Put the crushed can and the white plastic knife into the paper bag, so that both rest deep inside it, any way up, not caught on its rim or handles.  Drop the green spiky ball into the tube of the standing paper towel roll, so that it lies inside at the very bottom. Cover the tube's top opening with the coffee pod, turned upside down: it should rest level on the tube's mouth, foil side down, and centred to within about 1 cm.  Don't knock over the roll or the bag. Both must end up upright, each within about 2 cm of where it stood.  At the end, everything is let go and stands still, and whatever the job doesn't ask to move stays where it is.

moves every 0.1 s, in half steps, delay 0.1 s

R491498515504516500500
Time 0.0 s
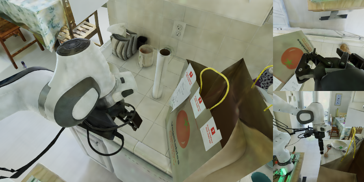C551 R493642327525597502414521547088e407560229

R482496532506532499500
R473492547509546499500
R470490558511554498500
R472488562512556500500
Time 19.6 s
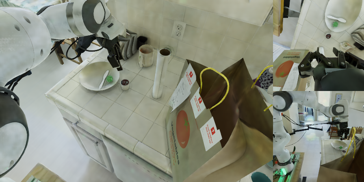C551 R484638396528596500498501600059e437556281

R473560536500504493500
R475564539500504493500
R477566542500506493500
R473574547500506493500
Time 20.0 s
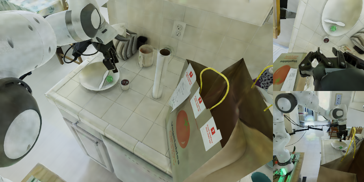C551 R479646401530595499499501600058e439557285

R479560541501504494500
R475560546501504494500
R472560550501504494500
R468562555501504494500
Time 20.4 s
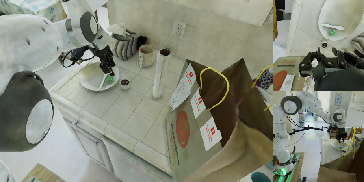C551 R474657405531595498500502600058e441560292

R472554550502504496500
R477550547502504496500
R483544541504504495500
R486538539504504495500
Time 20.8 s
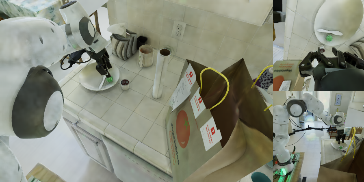C551 R469664410532595498501502600058e442563297

R489534535504502495500
R491528531
R493524528
R497520525
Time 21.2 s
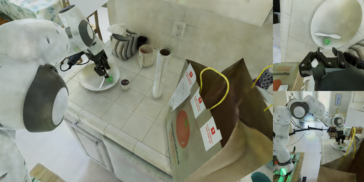C551 R466669413532595499501501600058e443565301

R496518524501504494500
R498518523501504494500
R498520523501504494500
R500516519
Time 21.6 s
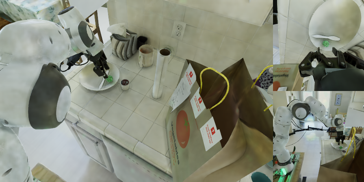C551 R465671415532595499501501600058e443567303

R505510516
R508506514
R509502511
R508502509
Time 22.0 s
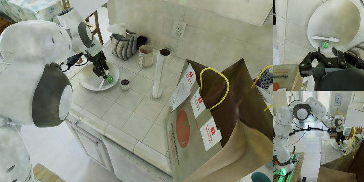C551 R464672416532595499501501600058e443568304

R510504508
R507504507
R505504504
hold
